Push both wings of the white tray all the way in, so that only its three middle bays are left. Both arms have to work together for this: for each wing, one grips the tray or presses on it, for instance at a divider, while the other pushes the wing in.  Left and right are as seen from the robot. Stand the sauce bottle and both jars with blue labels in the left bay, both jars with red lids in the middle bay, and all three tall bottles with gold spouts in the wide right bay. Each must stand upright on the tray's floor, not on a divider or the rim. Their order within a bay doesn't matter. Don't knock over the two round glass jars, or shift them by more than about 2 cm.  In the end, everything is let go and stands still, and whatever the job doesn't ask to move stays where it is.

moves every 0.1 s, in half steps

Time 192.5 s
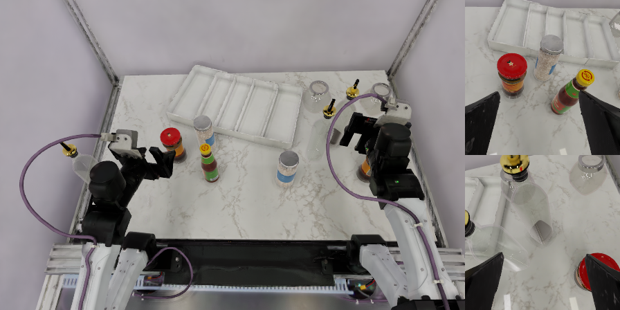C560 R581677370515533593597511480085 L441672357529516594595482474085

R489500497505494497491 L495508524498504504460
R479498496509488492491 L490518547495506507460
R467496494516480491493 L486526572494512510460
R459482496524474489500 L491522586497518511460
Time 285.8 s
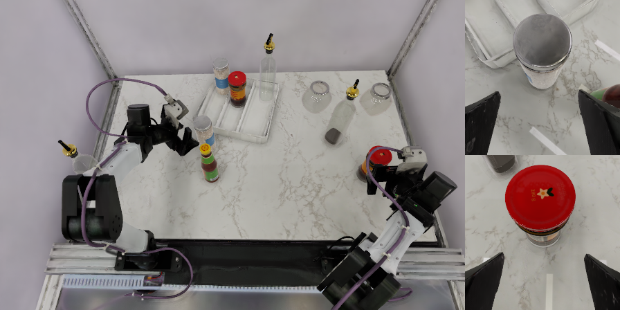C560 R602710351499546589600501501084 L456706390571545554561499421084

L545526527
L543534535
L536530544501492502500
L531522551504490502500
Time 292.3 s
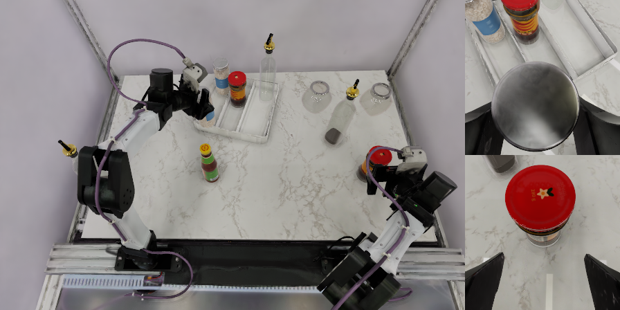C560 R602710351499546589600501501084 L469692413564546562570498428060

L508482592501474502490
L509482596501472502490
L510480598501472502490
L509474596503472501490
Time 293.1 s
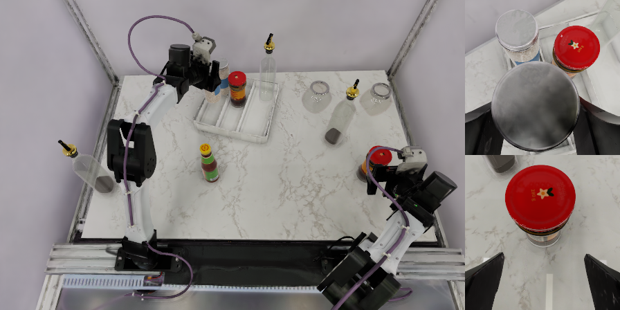C560 R602710351499546589600501501084 L474694442550547573583499444060

L503508554501480502490
L500502532501484502490
L499488523504488502490
L501470513507492501490
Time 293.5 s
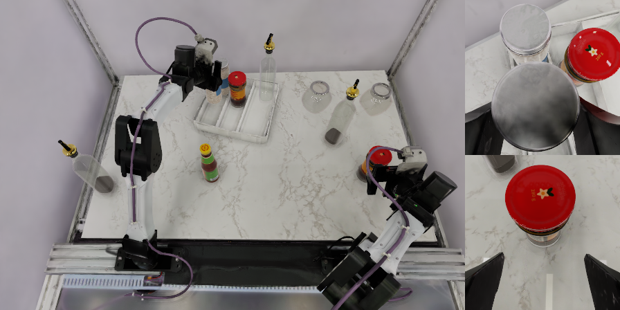C560 R602710351499546589600501501084 L473700445545550574586498449060

L502456512509494500490
L502454512511496499490
L502454512512496500490
L503480510509496500490
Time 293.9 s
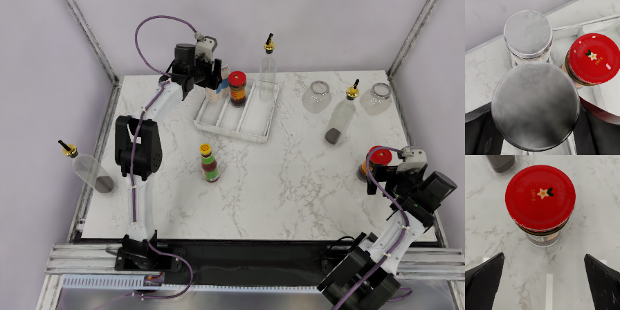C560 R602710351499546589600501501084 L473698446544549575587498450060

L501512506507498501490
L502540503
L499562503
L497560499
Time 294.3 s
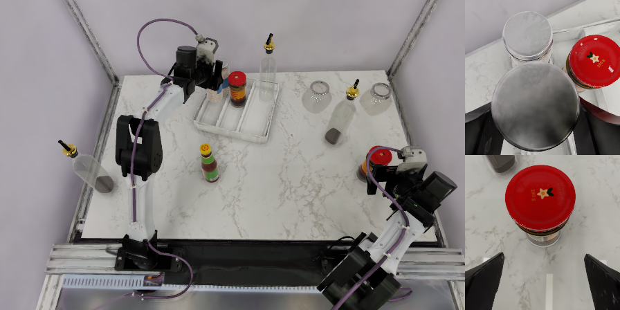C560 R602710351499546589600501501084 L474701447544547577587499451060

L497558499
L499554503
L498556501
L498556501
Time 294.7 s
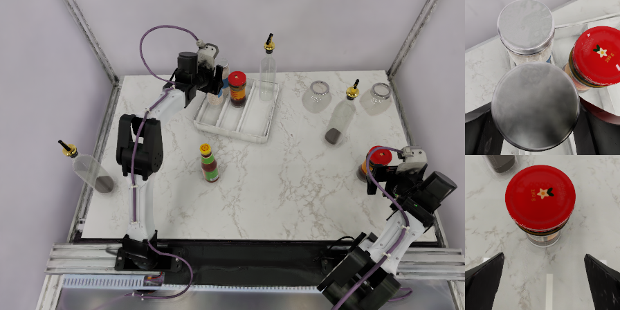C560 R602710351499546589600501501084 L474705447544546577587500451060

L497554499
L497548499
L496546498
L496544498
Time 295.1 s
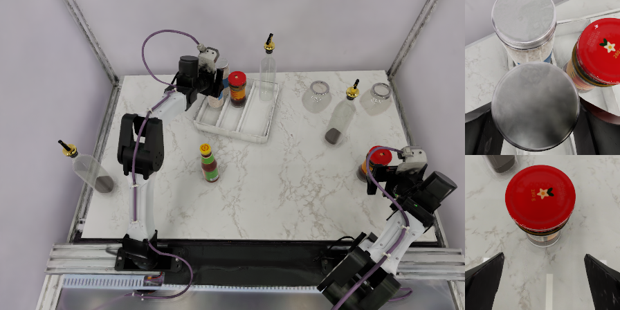C560 R602710351499546589600501501084 L474709447544546577587500451060

L496548498
L496546498
L497540495
L496536493
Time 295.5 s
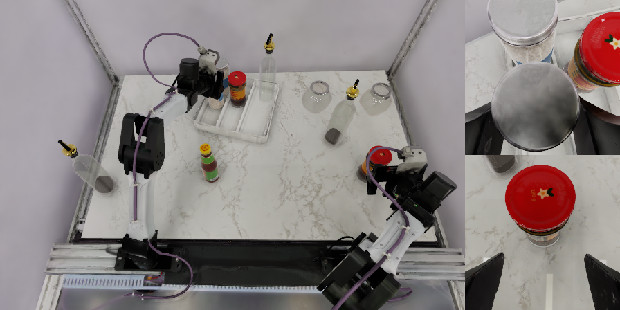C560 R602710351499546589600501501084 L474711447544546577587500451060

L496530493
L497528495
L497528495
L497528495
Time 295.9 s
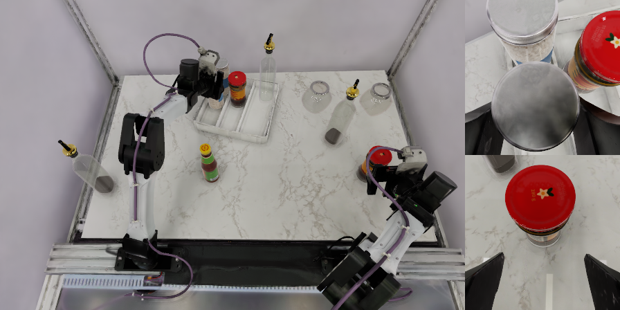C560 R602710351499546589600501501084 L474712447544545577587500451060

L497526495
L497522495
L496522493
L496522493494500501490
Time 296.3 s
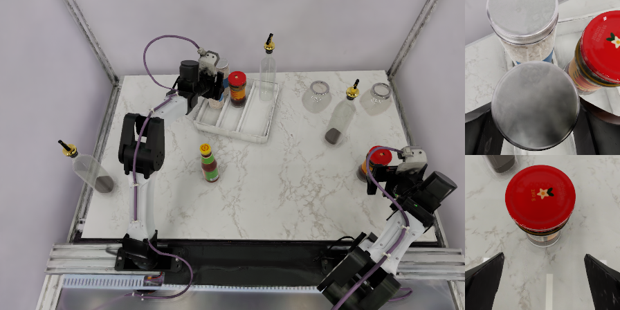C560 R602710351499546589600501501084 L474712448544544578587500451060

L496522493492498502490
L495522491492498502490
R498508517 L495522491492500502518
R496516537 L495522491492500502518
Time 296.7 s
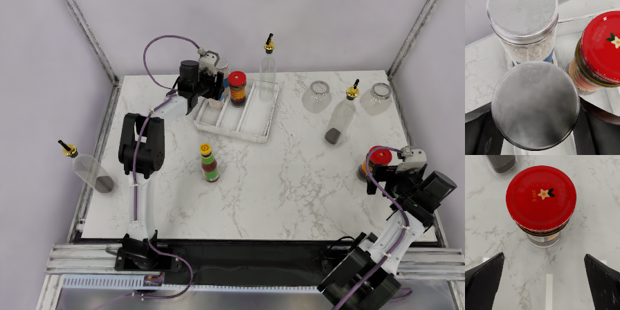C560 R601709351498546589600500502084 L474712448544544578587500451067

R497524555 L496522493492500502517
R503530563 L496518493494500501500
R512532562502510499500 L491502484
R519524563505512497500 L486484476
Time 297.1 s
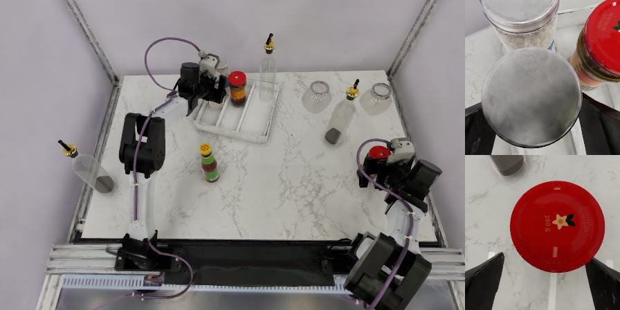C560 R598716360493550586600504506084 L474716446544547577587499451076

R520510555508512493500 L480462468
R522504547509510492500 L478430464
R520496532509510492500 L479390466510500497500
R518492520509508495500 L478366469514500497500
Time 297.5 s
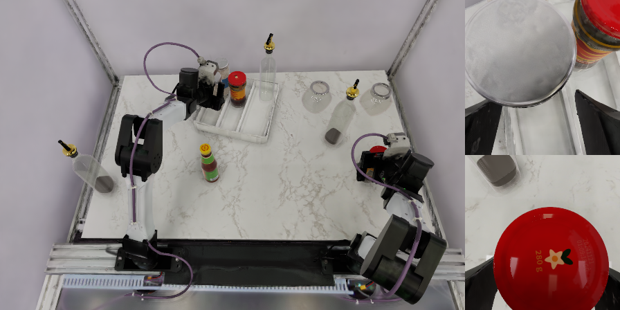C560 R599718365496549587600503503084 L472716440543551574587498451076

R513490511507506496500 L476362470514500497500
R508494507505504497500 L472372467511500499500
R507496505503504498500 L468382463508500498508
R507498505503504498500 L465386458504502500508
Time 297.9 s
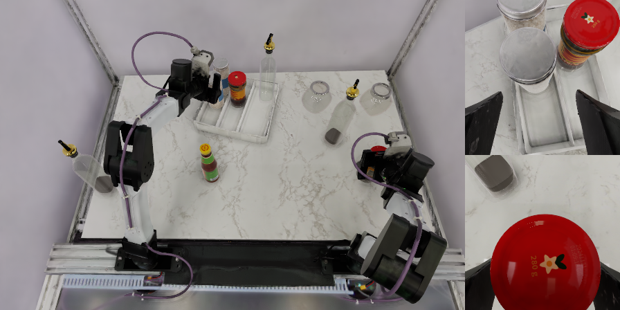C560 R600717366497547588600502502084 L470701436543548576587499451081

R506500503 L471410466504502500506
L469424449
R501504497 L469438433503506498500
R499504498 L466448423503506498500
